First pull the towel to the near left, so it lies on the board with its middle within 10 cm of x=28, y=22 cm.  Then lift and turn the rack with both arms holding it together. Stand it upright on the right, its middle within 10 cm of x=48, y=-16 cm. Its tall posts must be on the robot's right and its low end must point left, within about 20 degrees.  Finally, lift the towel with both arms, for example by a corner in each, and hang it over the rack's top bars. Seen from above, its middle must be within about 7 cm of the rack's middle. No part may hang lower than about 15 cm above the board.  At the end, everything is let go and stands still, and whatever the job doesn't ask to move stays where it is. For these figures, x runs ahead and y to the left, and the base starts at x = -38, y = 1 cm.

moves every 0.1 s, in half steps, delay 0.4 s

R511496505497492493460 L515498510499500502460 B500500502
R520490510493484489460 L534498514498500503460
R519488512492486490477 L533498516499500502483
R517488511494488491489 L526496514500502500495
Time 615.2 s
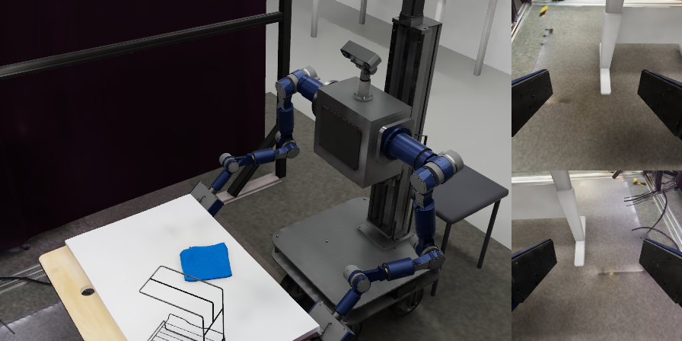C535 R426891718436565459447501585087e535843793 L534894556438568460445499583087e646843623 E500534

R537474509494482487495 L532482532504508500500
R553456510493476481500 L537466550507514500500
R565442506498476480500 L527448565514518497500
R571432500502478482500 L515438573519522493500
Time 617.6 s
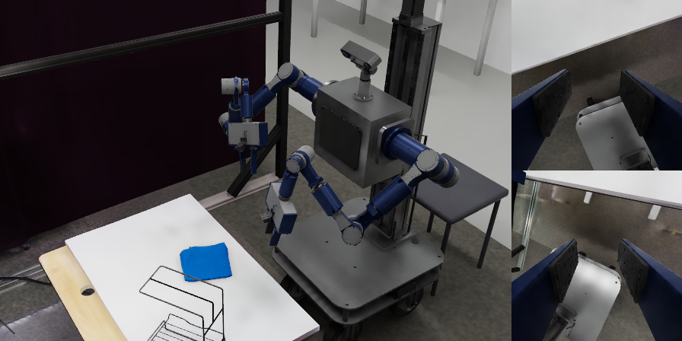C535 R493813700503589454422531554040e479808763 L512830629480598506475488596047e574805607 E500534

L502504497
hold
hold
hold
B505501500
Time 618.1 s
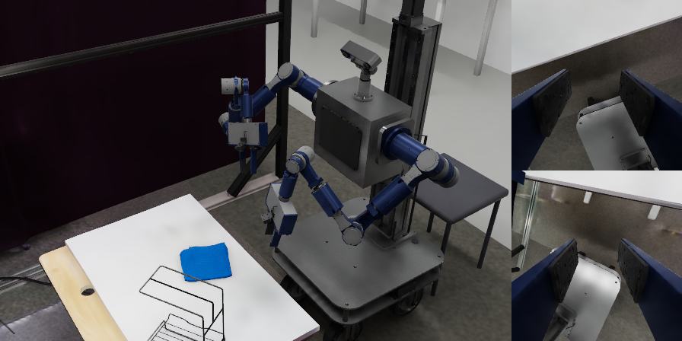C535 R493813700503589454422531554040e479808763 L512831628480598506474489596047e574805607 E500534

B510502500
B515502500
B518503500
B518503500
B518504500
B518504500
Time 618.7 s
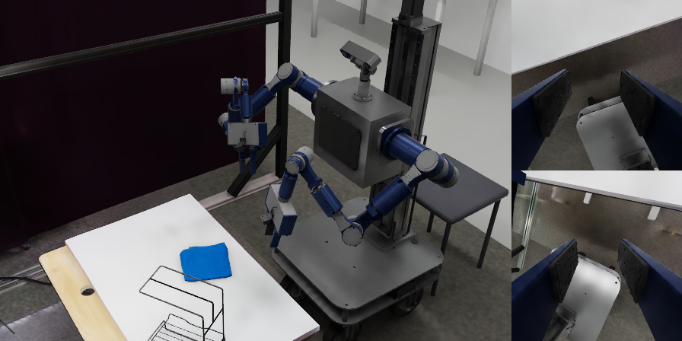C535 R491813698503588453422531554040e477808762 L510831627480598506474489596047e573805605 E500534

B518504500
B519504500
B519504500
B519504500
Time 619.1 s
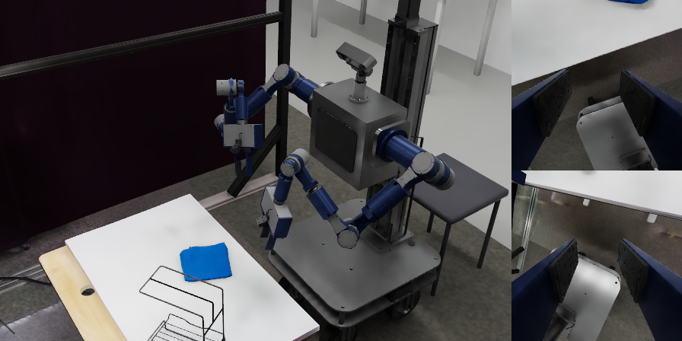C535 R487813695503588453422531554040e473808759 L507831624480598506474489596047e569805602 E500534

B519504500
B518504500
B518504500
B518504500
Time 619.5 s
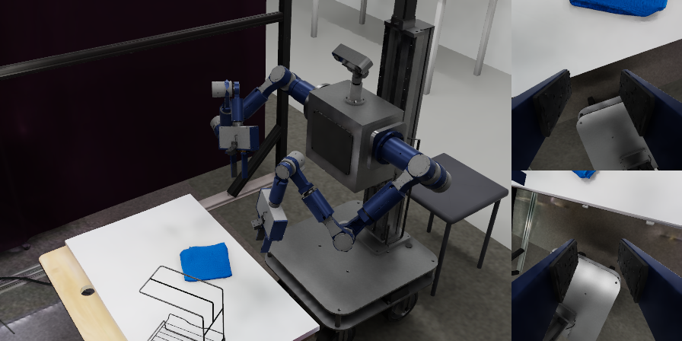C535 R484813692503588453422531554040e470808756 L503831621480598506474489596047e566805599 E500534

B518504500
B519504500
B519504500
B519504500
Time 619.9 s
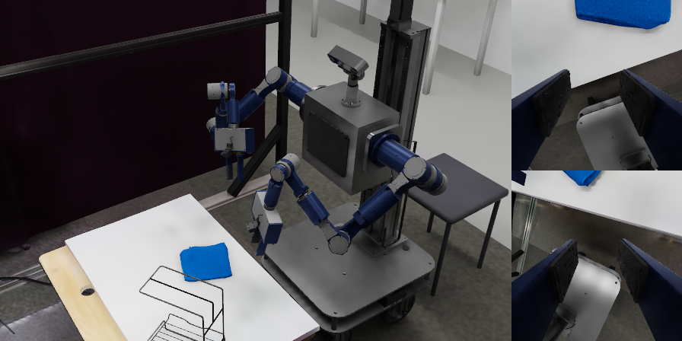C535 R480813689503588453422531554040e466808752 L499831617480598506474489596047e561805596 E500534

B518504500
B518504500
B518504500
B518504500
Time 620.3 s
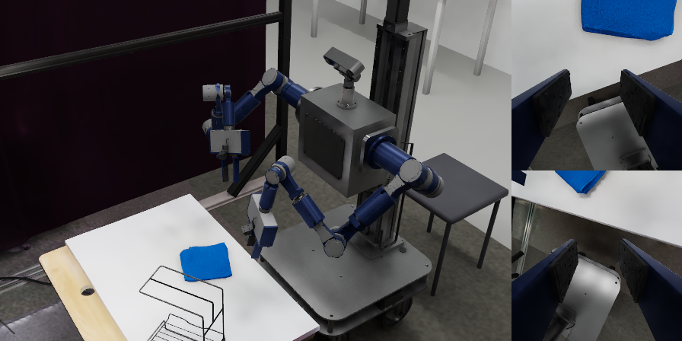C535 R476813685503588453422531554040e462808749 L495831614480598506474489596047e558805592 E500534

B519504500
B519504500
B519504500
B518504500
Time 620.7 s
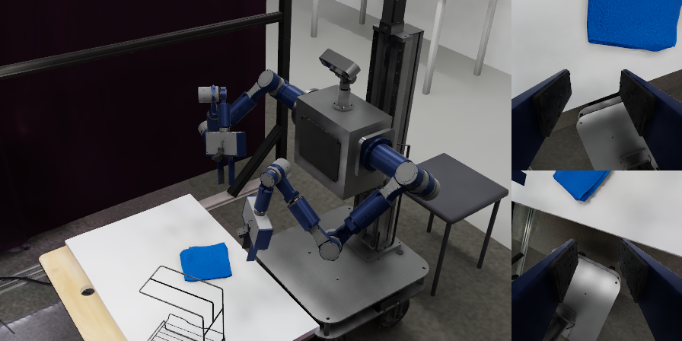C535 R472813682503588453422531554040e458808745 L491831610480598506474489596047e554805589 E500534

B518504500
B518503500
B518503500
B519504500
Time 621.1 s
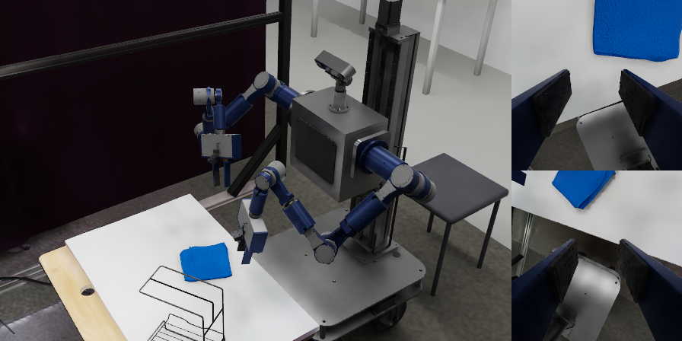C535 R468813678503588453422531554040e454808742 L488831607480598506474489596047e550805586 E500534

B519504500
B519504500
B519504500
B518504500
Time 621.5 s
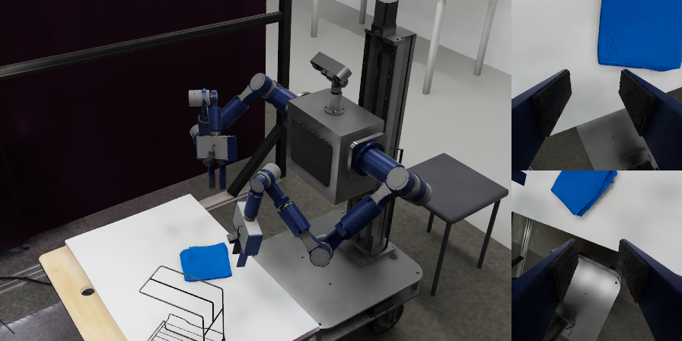C535 R465813676503588453422531554040e451808739 L484831604480598506474489596047e547805583 E500534

B518504500
B518504500
B518504500
B519504500
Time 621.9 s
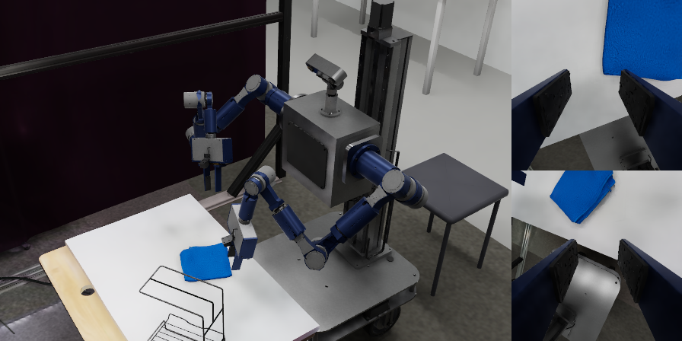C535 R461813672503588453422531554040e447808736 L480831601480598506474489596047e543805579 E500534

B519504500
B519504500
B518504500
B518504500
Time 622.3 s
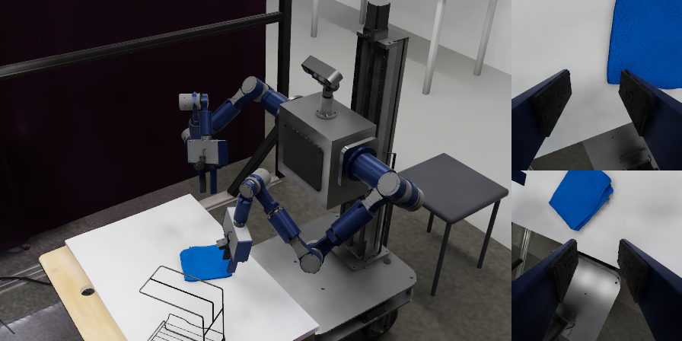C535 R458813669503588453422531554040e444808732 L477831597480598506474489596047e539805576 E500534

B518504500
B518504500
B514503500
B509502500
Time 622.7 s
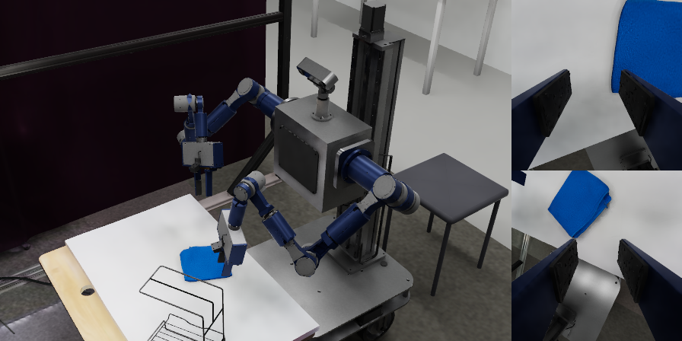C535 R454813666503588453422531554040e440808729 L473831594480598506474489596047e535805573 E500534

hold
hold
hold
hold
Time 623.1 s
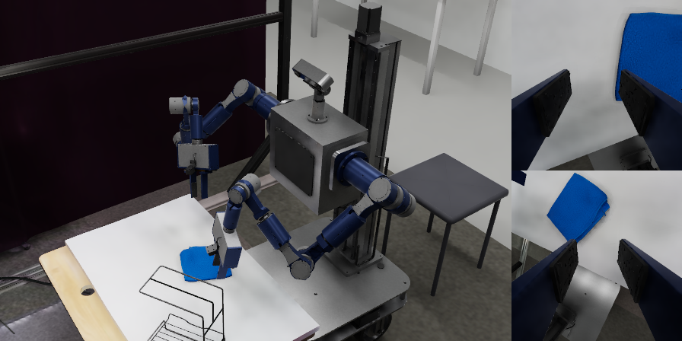C535 R451813663503588453422531554040e437808727 L470831591480598506474489596047e532805570 E500534

E500571
E500571
E500526
hold
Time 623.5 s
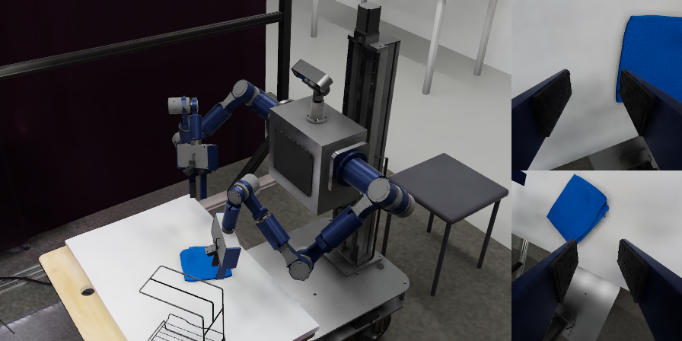C535 R450813663503588453422531554040e436808726 L470831591480598506474489596047e532805570 E500537

hold
L486514515496502500500e495500511
L455548552486508503500e490504538
L437568576481514507500e488508556
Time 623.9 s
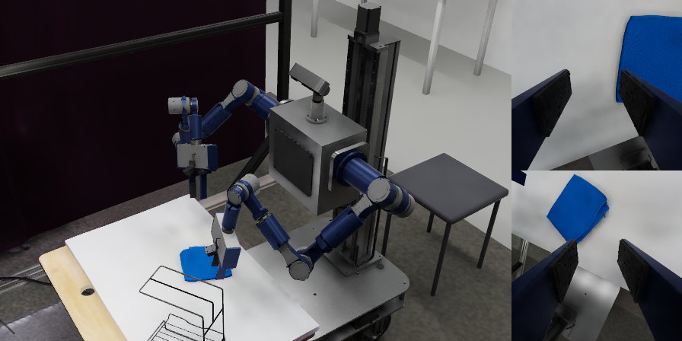C535 R450813663503588453422531554040e436808726 L470831591480598506474489596047e532805570 E500548

L450552563483512508500e490506546
L478522526492504505500e495502518
L496502507
hold
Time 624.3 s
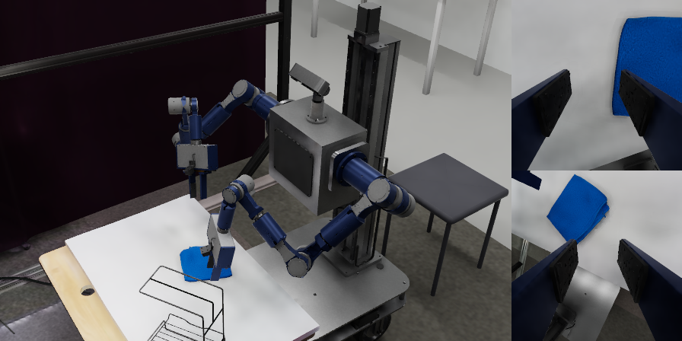C535 R450813663503588453422531554040e436808726 L462840599478598498479497598047e531806574 E500548

hold
hold
L498504499
L498508499
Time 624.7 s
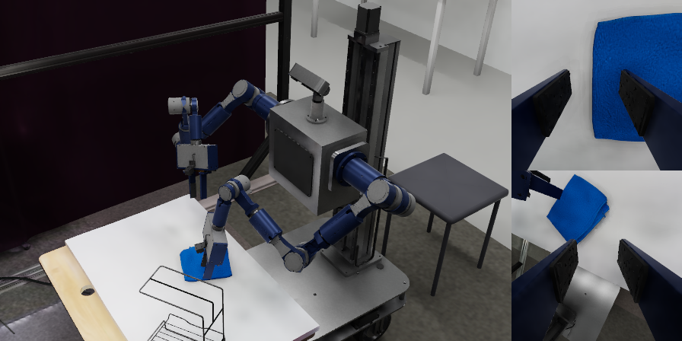C535 R450813663503588453422531554040e436808726 L459843603476597496482500598047e530806579 E500548

L500510500
L500510500
L497510501e505512518
L498510499e504512519
L500508500
L500508500
L500510500
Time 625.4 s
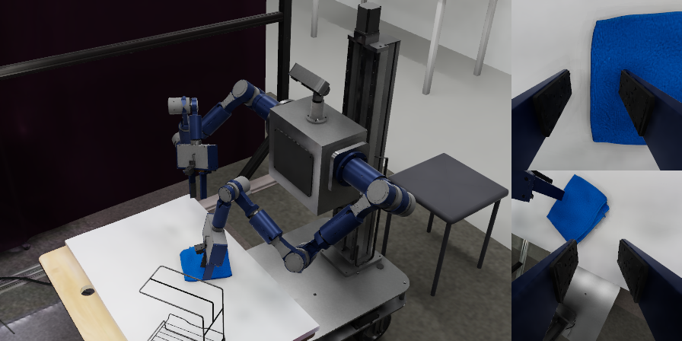C535 R450813663503588453422531554040e436808726 L458845602476597495481500598047e530807579 E500548

L500510500
L500510500e505510515
L500510500e505510518
L499510502
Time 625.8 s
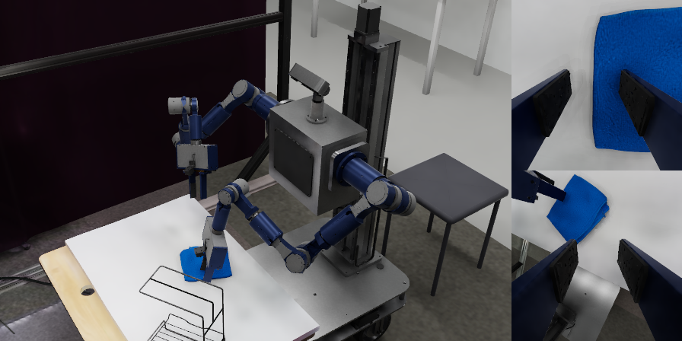C535 R450813663503588453422531554040e436808726 L458847603476597496481500598047e531809581 E500548

L500500500
L500500500
hold
hold
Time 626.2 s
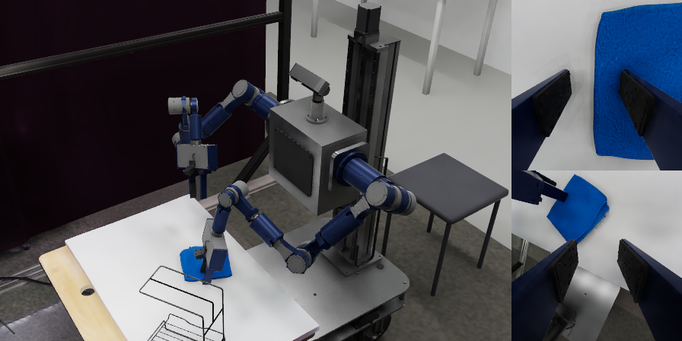C535 R450813663503588453422531554040e436808726 L458849602476597495481501598047e532811583 E500548

hold
L500502500
L500502500500500500460
L500502500500500500460
L500500500500500500477
L502502501500500500490
L502500501500500500492
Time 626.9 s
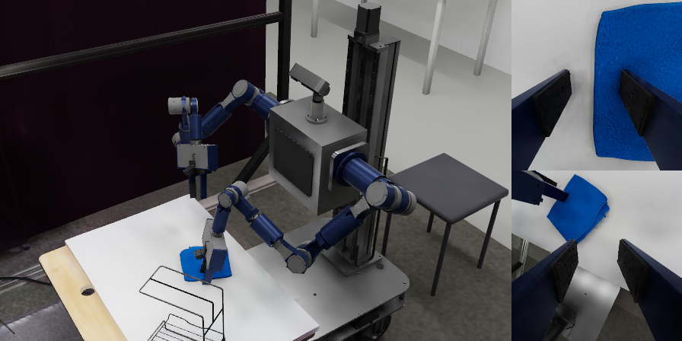C535 R450813663503588453422531554040e436808726 L458848604475597496482499598024e532811583 E500548

L500500500500500500492
L500500500500500500492
L500488500
L500476500
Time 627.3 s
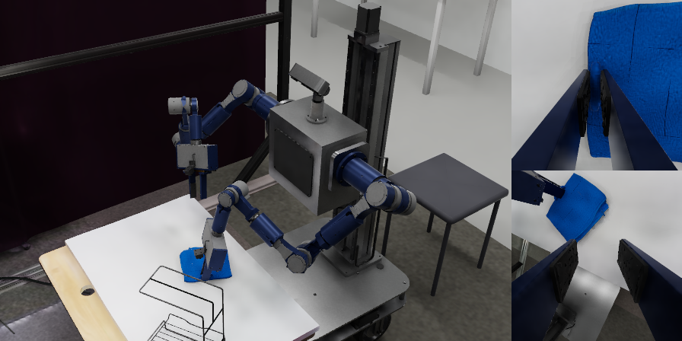C535 R450813663503588453422531554040e436808726 L458848603475597495481500598009e532811583 E500548

L500484500
L498496499e499500509
hold
hold
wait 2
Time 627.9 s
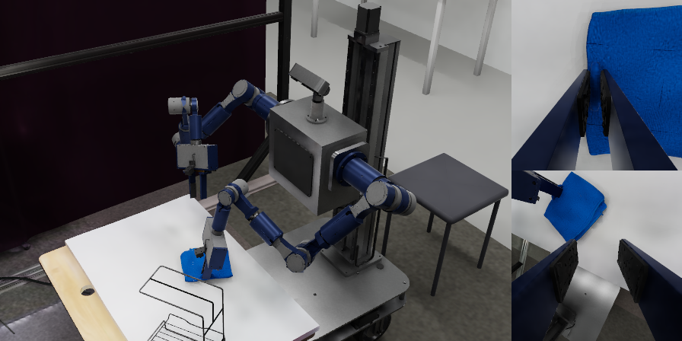C535 R450813663503588453422531554040e436808726 L458846603476597495481500598009e532810583 E500548

L523500479500496500492
L546500461500492500492
L538500467500494500492
L538502467500494500492
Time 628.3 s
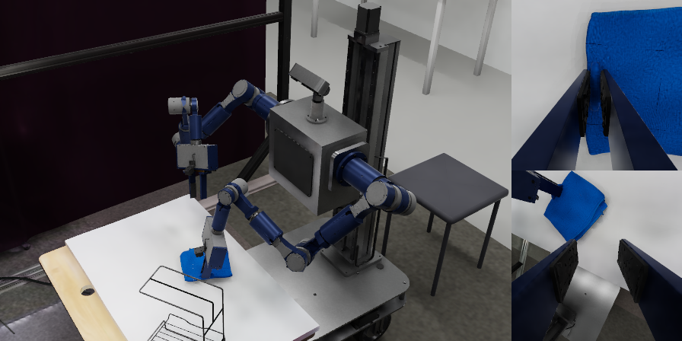C535 R450813663503588453422531554040e436808726 L459846603475597496481500598009e533812583 E500548

L549502457500492500492
L553502453500490500492
L533502471500494500492
L533504471499494497492
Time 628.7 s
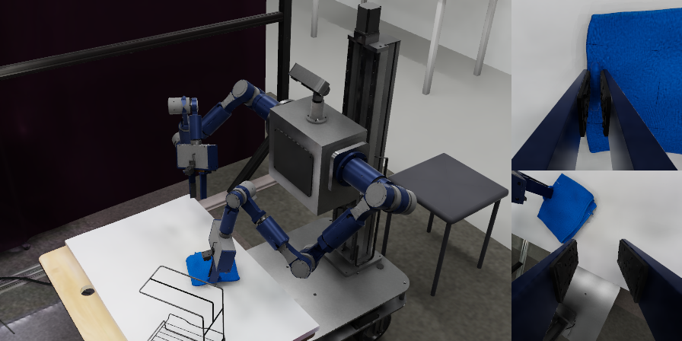C535 R450813663503588453422531554040e436808726 L466846597475597495477499597009e536815580 E500548

L546502458500492500492
L546502458500492500492
L547504459500492500492
L551504457500490500492
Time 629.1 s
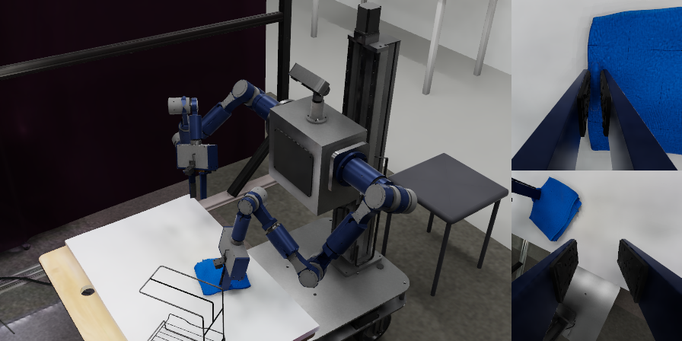C535 R450813663503588453422531554040e436808726 L475846589476597493472500596009e542820575 E500548

L547504459500490500492
L547504459500492500492
L552506455500492500492
L547506459500492500492
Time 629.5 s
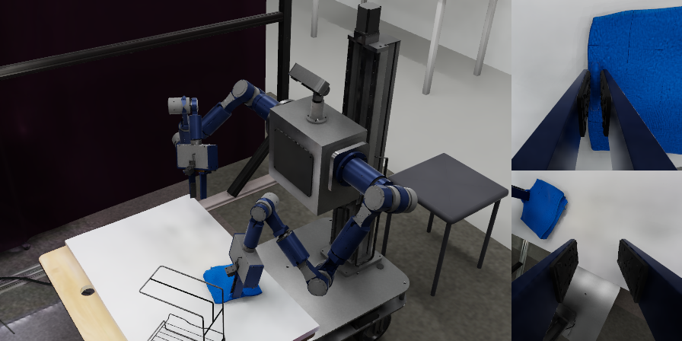C535 R450813663503588453422531554040e436808726 L486847579476597492466499594009e549824571 E500548

L523504479500496500516
L505502496498498499516
L500500500500500500506
hold
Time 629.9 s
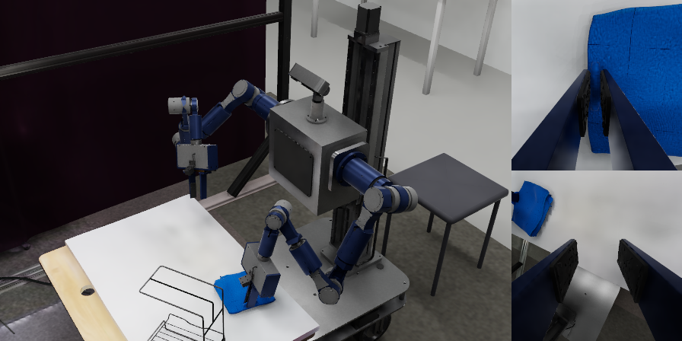C535 R450813663503588453422531554040e436808726 L497848570477597491459499591013e555828567 E500548

hold
hold
L488454492498510511516
L476408485499518521516
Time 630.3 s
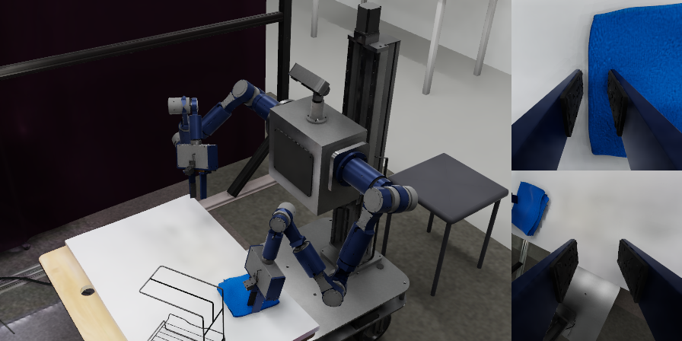C535 R450813663503588453422531554040e436808726 L497848569477597490459500591024e556827566 E500548

L464400479499520521505
L456402476497522519500
L454402475498522515500
L456402476499522513500
L456400479497520512500
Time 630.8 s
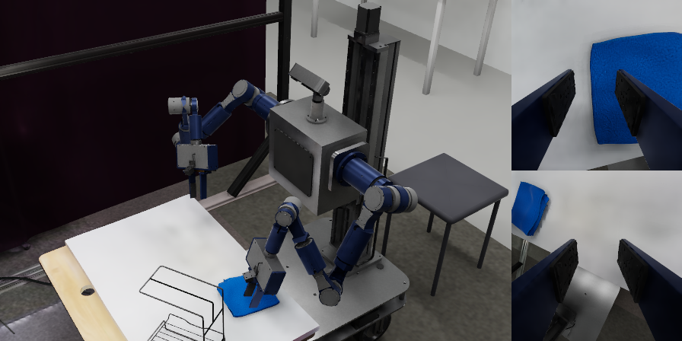C535 R450813663503588453422531554040e436808726 L492831566464593493471496596039e550821562 E500548

L458400480495518511500
L459400479496518510500e469416459
L462398478496518510500e477414457
L460398474498518511500
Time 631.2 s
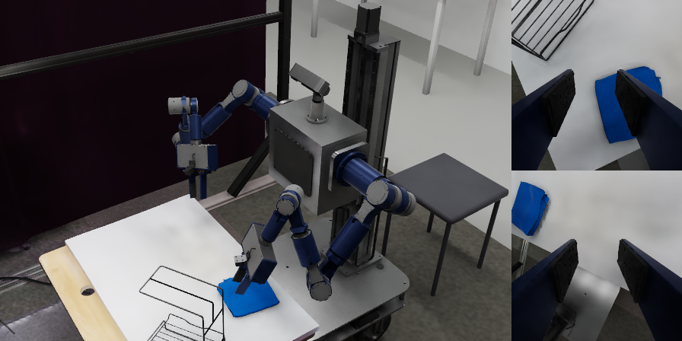C535 R450813663503588453422531554040e436808726 L483810560455589497487497599040e541807555 E500548

L456400469498516511500
L450408459497516512500
L447414449498516515500
L472452470499510509500
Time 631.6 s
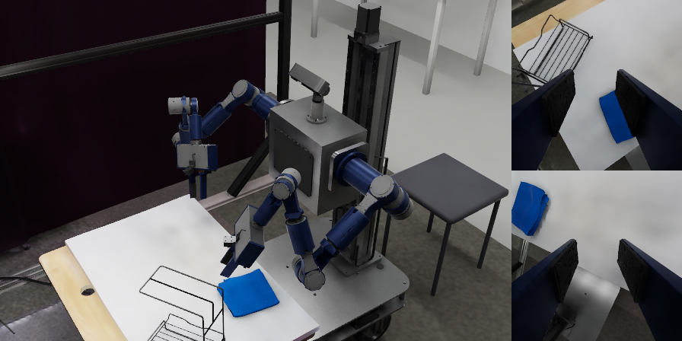C535 R450813663503588453422531554040e436808726 L475792557450586502500498600040e536792549 E500548

L495488492
hold
hold
hold
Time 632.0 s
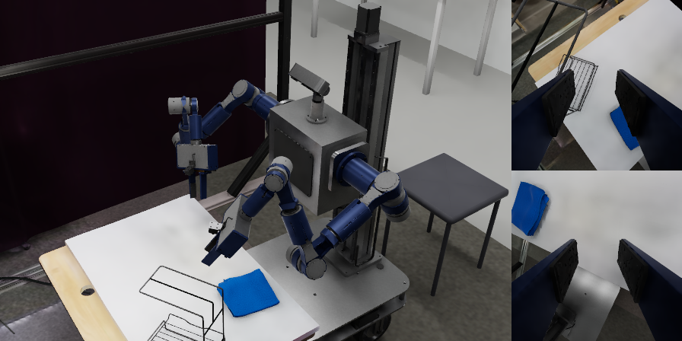C535 R450813663503588453422531554040e436808726 L465775549443582506511500599040e535779544 E500548

B505502500
B510503500
B515503500
B518504500
B519504500
B519504500
B518504500
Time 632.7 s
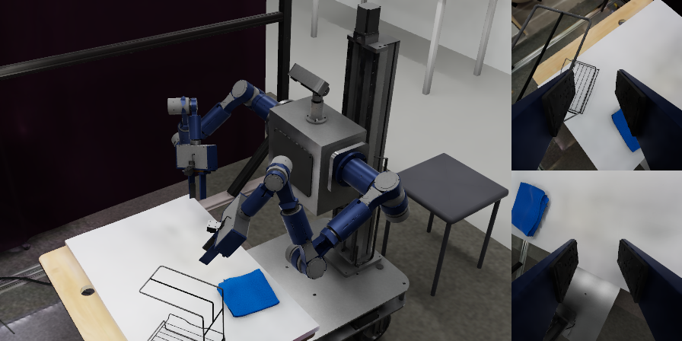C535 R449813662503588453422531554040e435808725 L464775548443582507511500599040e534778543 E500548

B518504500
B518504500
B518504500
B518505500
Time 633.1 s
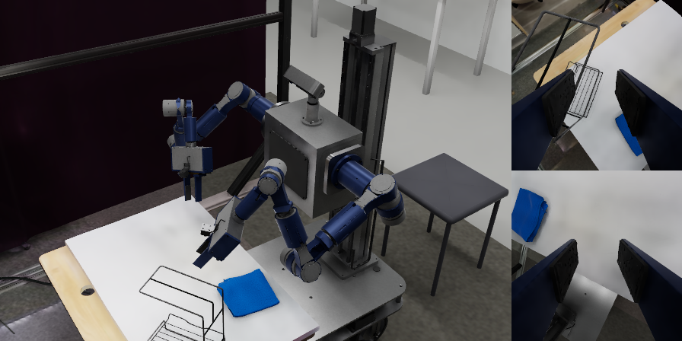C535 R445813658503588453422531554040e431808722 L460775545443582507511500599040e530778539 E500548

B519505500
B519505500
B519504500
B519504500
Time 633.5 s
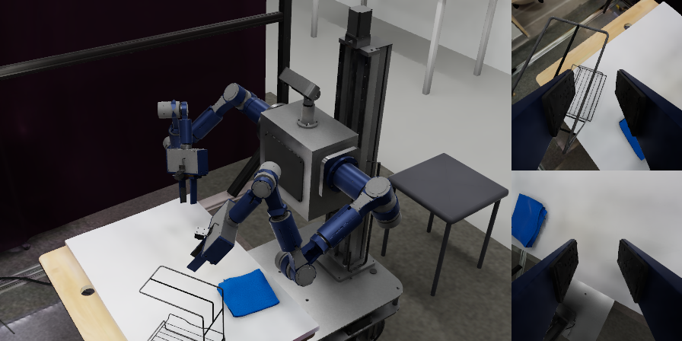C535 R442813655503588453422531554040e428808718 L457775541443582507511500599040e526778536 E500548

B518504500
B518504500
B518504500
B518504500
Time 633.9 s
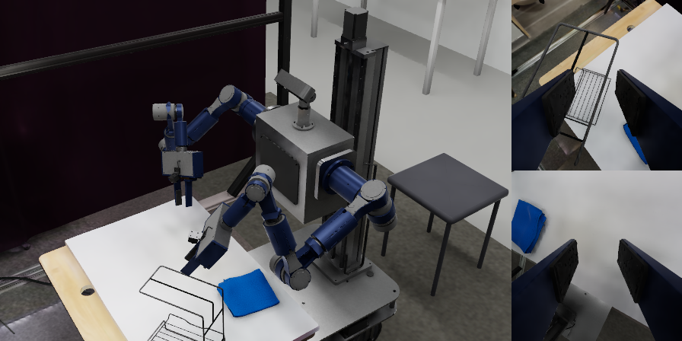C535 R438813651503588453422531554040e424808715 L453775538443582507511500599040e523778532 E500548

B518504500
B518504500
B519504500
B519504500
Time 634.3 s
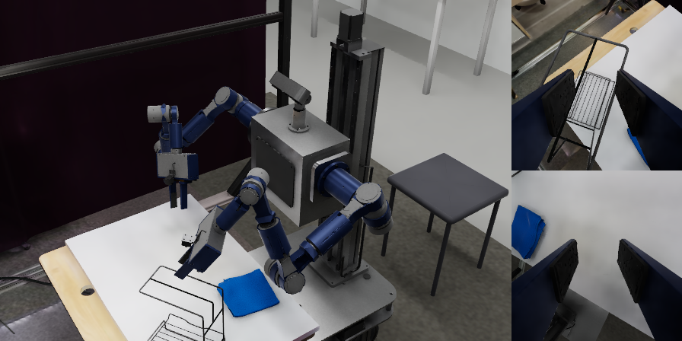C535 R434813648503588453422531554040e420808711 L449775534443582507511500599040e519778529 E500548

B519505500
B519505500
B518505500
B518504500
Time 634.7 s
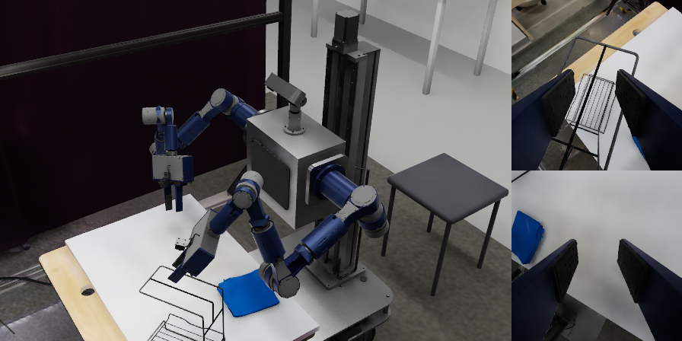C535 R430813645503588453422531554040e416808708 L445775531443582507511500599040e515778526 E500548

B518504500
B518504500
B518504500
B519504500
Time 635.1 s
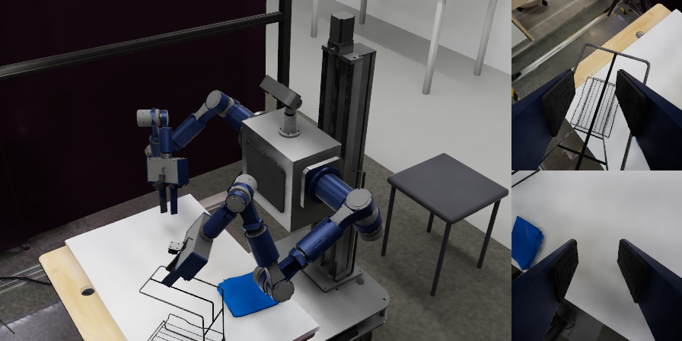C535 R427813641503588453422531554040e413808705 L442775527443582507511500599040e512778522 E500548

B514503500
B509502500
hold
hold
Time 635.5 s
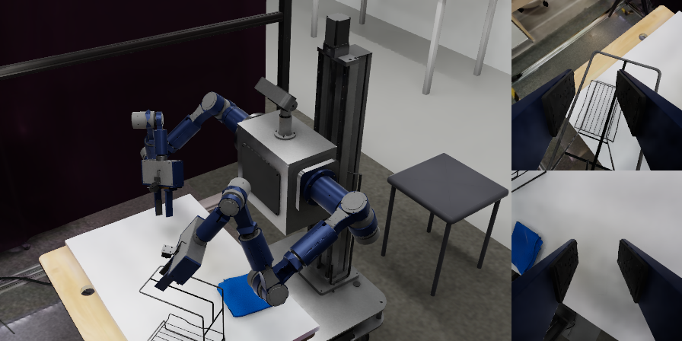C535 R423813638503588453422531554040e409808702 L438775524443582507511500599040e508778519 E500548

hold
hold
R500498493499502497500e502500497
R501488477495508492500e502496485
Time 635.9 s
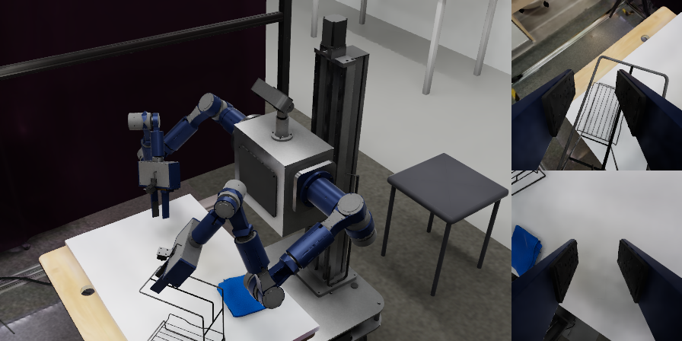C535 R421813636503588453422531554040e408808699 L436775523443582507511500599040e506778518 E500548

R501476453494516487500e503488469
R503466428493524481500e505478451
R508456410491528477500e510472440
R512448396493532474500e515464429
R516444385494536472500e520454420
R524444377497540472500e527448417
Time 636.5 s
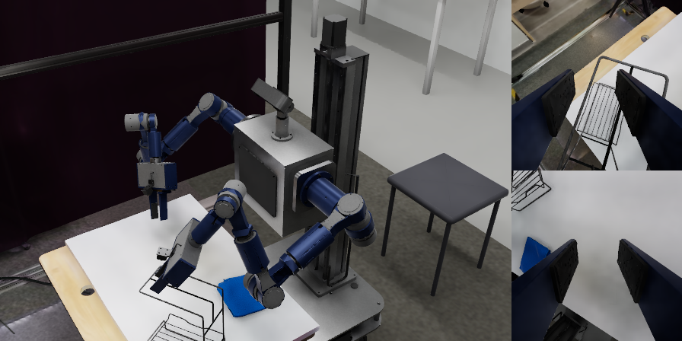C535 R421808624506586449436543564040e409804691 L436775523443582507511500599040e506778518 E500548

R531444373497542475500e533438414
R536450373500542478500e541434417
R545452377502542482500e549428420
R554456382501544487500e558424423
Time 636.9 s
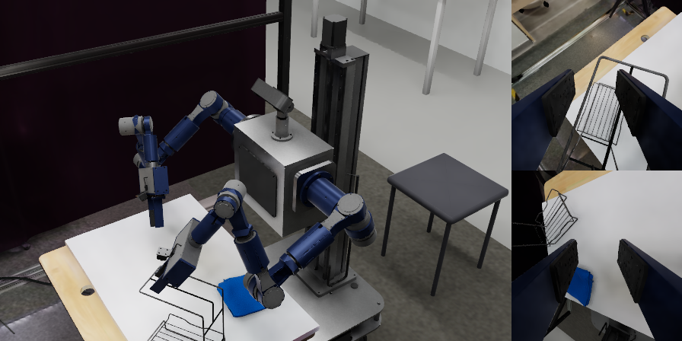C535 R424798602508583444464555575040e413796678 L436775523443582507511500599040e506778518 E500548

R555464391500542496500e565426432
R554470404499542502500e568428441
R554474416497540505500e573430449
R549476427494536510500e573436459
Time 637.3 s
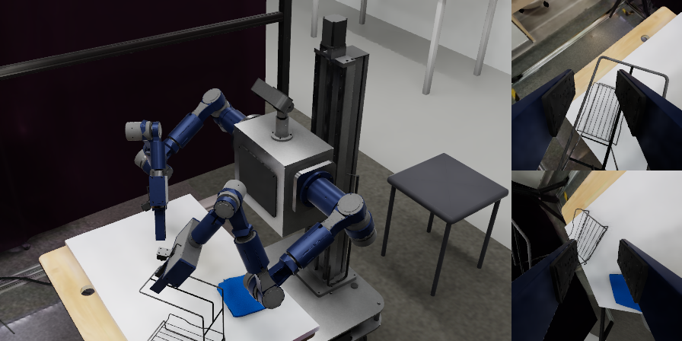C535 R433788576500582443499557582040e423781661 L436775523443582507511500599040e506778518 E500548

R540478440492534512500e571444467
R536478452490528515500e566452475
R529480462490524515500e558462483
R523484472490518512500e548470488
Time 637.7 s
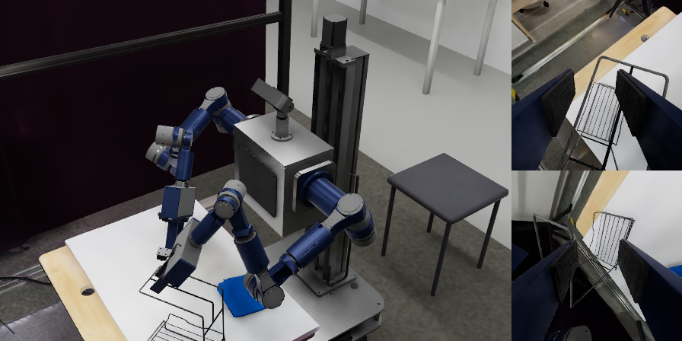C535 R444782557480581444523559577040e437767650 L436775523443582507511500599040e506778518 E500548

R517486480492512509500e533480493
R509492489496506507500e521488497
Re507496500
hold
